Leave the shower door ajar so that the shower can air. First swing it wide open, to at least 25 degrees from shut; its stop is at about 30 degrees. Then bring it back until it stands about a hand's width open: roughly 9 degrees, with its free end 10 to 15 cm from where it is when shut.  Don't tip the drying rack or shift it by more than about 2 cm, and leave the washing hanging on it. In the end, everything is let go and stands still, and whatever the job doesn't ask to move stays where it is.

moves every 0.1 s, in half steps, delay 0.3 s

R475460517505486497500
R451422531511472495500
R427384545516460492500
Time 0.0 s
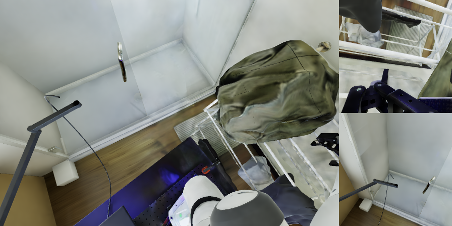C568 R636674279487598517435479573089e535585223

R412356552521456492500
R406346553522454491500
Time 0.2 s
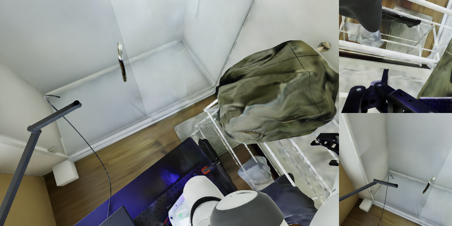C568 R635673279487598517433479571089e534585222

R405348552522452491500
R433392536517464494500
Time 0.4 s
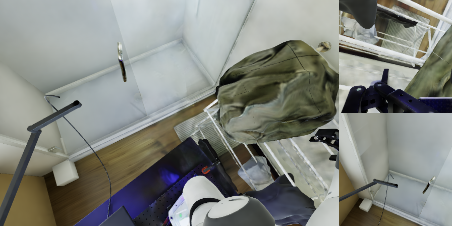C568 R630666283487597518426478564089e531586220

R459436520512478496500
R481472507505488502500
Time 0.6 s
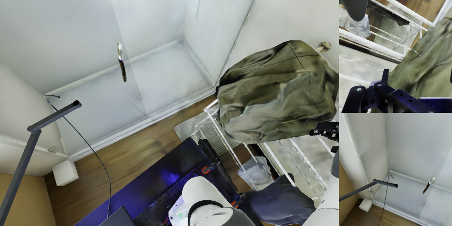C568 R624655287487597522419477554089e527587216

R493490504504494503500
R496494504502494504500
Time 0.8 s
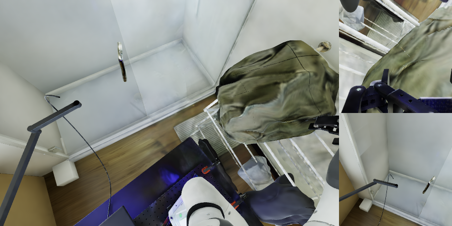C568 R619647290488596525414477546089e524588213

R497494504
R499494503
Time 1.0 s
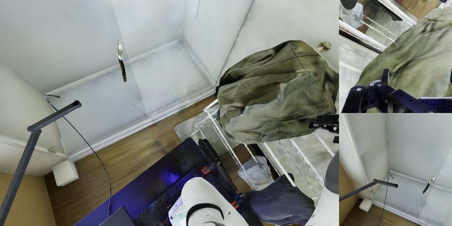C568 R618645290488596526413477544089e523588212

R501494502
R503494501
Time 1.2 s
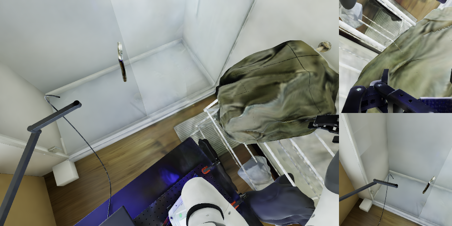C568 R617645290487596526413477543089e523588212

R503496501
hold
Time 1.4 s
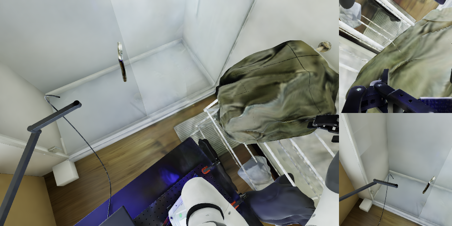C568 R617645290486596526412476542089e523588212

hold
hold
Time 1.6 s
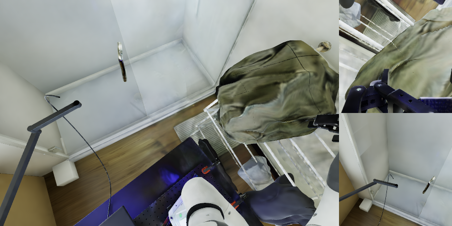C568 R617645291486596526412476541089e523588212

hold
hold
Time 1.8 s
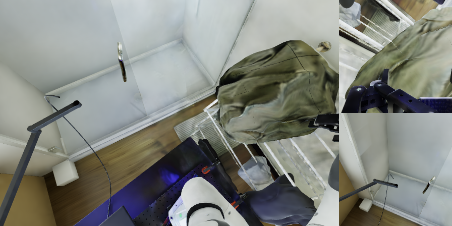C568 R617645291486596526412476541089e524588212

R494502514501498497500e500500500
R478506560504488494500e505498502
R451512627505474488500e517496507
R408522702511460481500e525494514
R353534762515446477500e531492522
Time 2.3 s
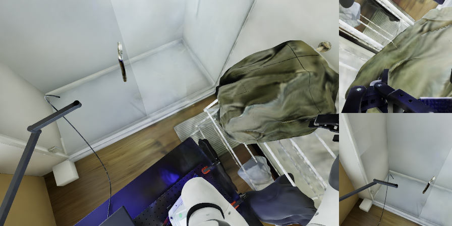C568 R617645291486595526412475541089e524588213

R380534700511458481500e523494520
R331540709515452481500e522494522
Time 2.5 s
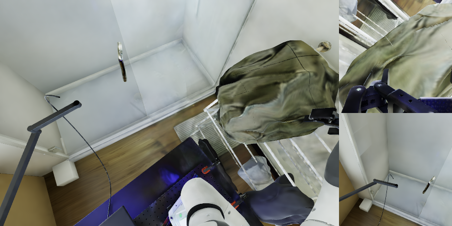C568 R613644300485595527409476534089e525587213

R276542714522446482500e519494524
R315532663522458485500e511498513
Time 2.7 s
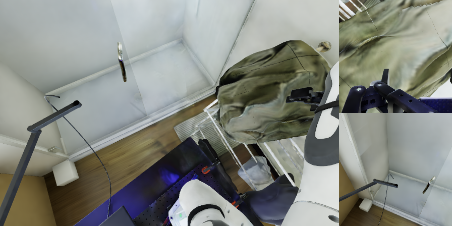C568 R602646319486595528404480520089e527587215

R246540664523448484500e509498518
R192542644529442486500e505498520
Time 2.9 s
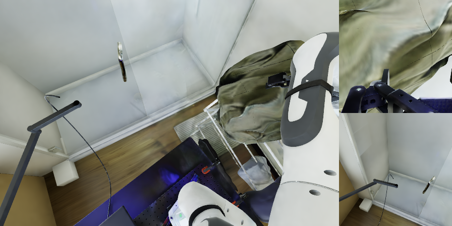C568 R590648334485595529402483507089e530586217

R255534601524456490500e502498513
R208540578525450492500e498498514
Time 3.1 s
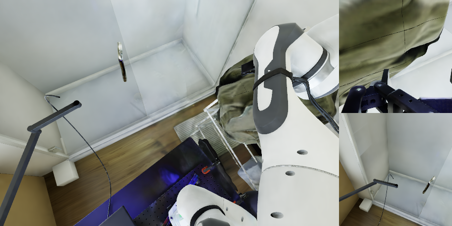C568 R572650349484593532401486492089e531586219

R191540544527450496500e495498513
R265530525523462497500e495500507
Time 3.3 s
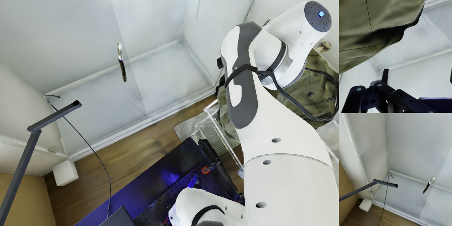C568 R550652360481592535403489476089e532585221

R249532497523460497500e495500507
R268530477522464500500e493500504
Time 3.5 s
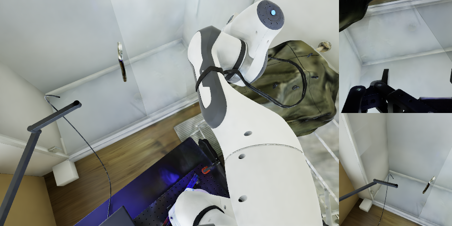C568 R528654366478590537407492464089e532585223

R279528464522466500500e492500502
R330524464518474500500e493500499
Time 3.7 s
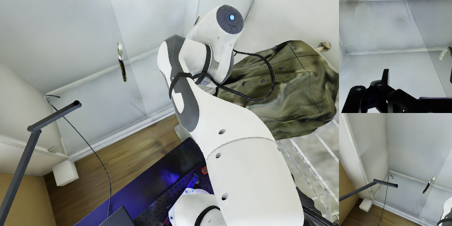C568 R506657368473588538413494452089e531585225

R407516475513486500500e496500496
R471510490509496500500
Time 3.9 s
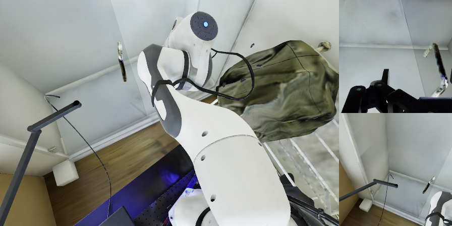C568 R488658366469587539418496443089e531585226

R502506499507502501500
R507504501506502499500
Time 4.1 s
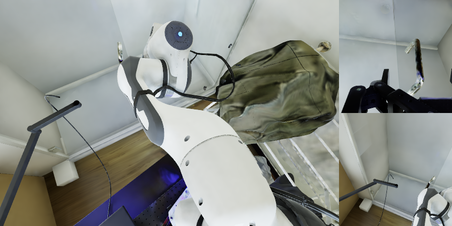C568 R473660363465585539423498436089e530585226

R507504501508502498500
R506504499508502498500
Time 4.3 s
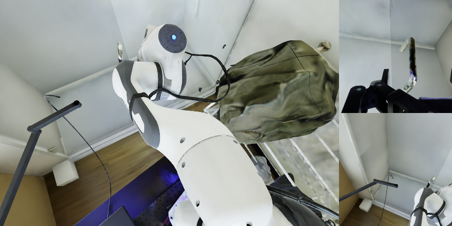C568 R471660362464585539424498435089e530585227

R505506497506502499500
R504504494
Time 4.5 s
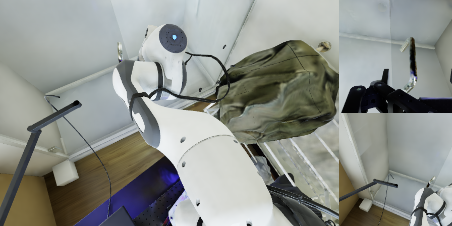C568 R471660363464585539424498435089e530585227

R500500491
R498496492
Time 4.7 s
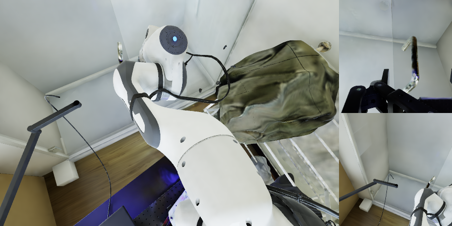C568 R472660363465584541423499436089e530585227

R496494493
R497496495
